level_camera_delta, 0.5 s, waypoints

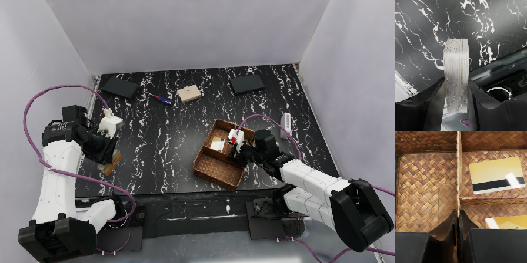R 118 802 361, -78 51 35, 42 1 91, 3. L -326 697 313, 16 93 32, 90 -1 -44, 25. Camera 868, -1 86 52, 100 1 0

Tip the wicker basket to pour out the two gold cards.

R448421533473516514497 L500500500500500500493
